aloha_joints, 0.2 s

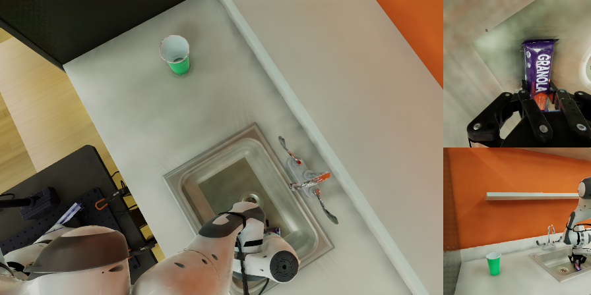R joints -21 50 -7 -106 12 156 -9, 538 -290 14, 0 0 -100, 48 88 0, 34. Camera 510 -63 965, 7 12 -99, 86 -51 0
[-0.370, 0.873, -0.114, -1.856, 0.205, 2.729, -0.164, 0.39]

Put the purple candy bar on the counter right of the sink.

[-0.367, 0.836, -0.119, -1.886, 0.202, 2.721, -0.165, 0.00]
